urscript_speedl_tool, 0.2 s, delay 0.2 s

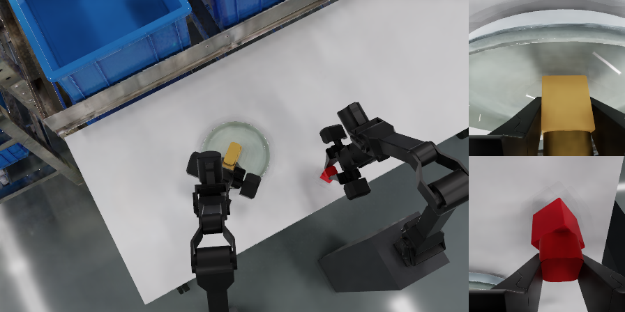R 246 1400 309, -37 92 -15, 35 -1 -94, 20. L -8 1442 341, 24 75 61, -93 -1 37, 26. Camera 1475, 0 97 24, 100 0 0

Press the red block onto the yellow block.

speedl(in_tool([-0.210, -0.168, -0.015, -0.09, 0.01, -0.17]), a=5) # right
rq_move(255) # right
speedl(in_tool([0.000, 0.000, 0.000, 0.00, 0.00, 0.00]), a=5) # left
rq_move(255) # left
